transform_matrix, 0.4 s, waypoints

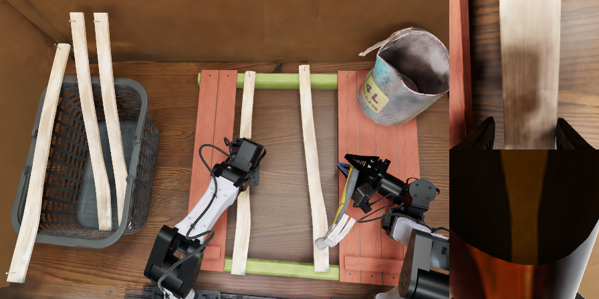R 381 -179 170, 53 85 0, 43 -26 86, 36. L 376 97 53, 29 1 -96, -2 -100 -2, 44. Camera 156 7 1128, 26 13 -96, 4 -99 -13
right matrix: -0.734 0.428 0.527 0.381 0.456 -0.264 0.850 -0.179 0.503 0.864 -0.001 0.170; gripper: 0.036
left matrix: 0.957 -0.016 0.289 0.376 -0.021 -1.000 0.012 0.097 0.288 -0.018 -0.957 0.053; gripper: 0.044

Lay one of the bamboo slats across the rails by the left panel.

right matrix: -0.734 0.429 0.527 0.381 0.456 -0.265 0.850 -0.179 0.504 0.864 -0.001 0.170; gripper: 0.000
left matrix: 0.946 -0.004 0.324 0.384 -0.071 -0.978 0.195 0.089 0.316 -0.208 -0.926 0.082; gripper: 0.043
